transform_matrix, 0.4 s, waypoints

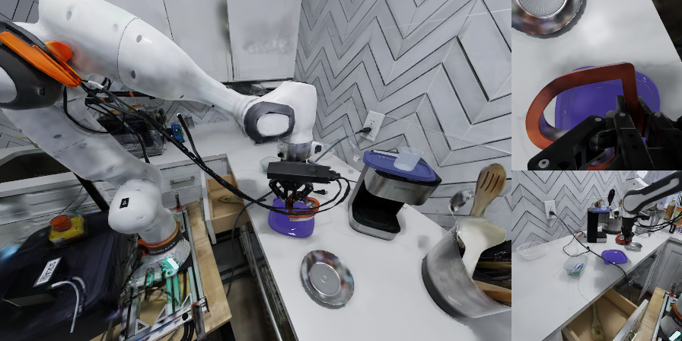R 406 -198 124, -5 -14 -99, -78 62 -5, 13. Camera 157 -478 515, 35 74 -57, 90 -44 -2
matrix: -0.622 -0.781 -0.052 0.406 -0.769 0.622 -0.144 -0.198 0.145 -0.050 -0.988 0.124; gripper: 0.013

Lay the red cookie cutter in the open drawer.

matrix: -0.878 -0.436 -0.196 0.439 -0.392 0.891 -0.230 -0.033 0.275 -0.125 -0.953 0.131; gripper: 0.000
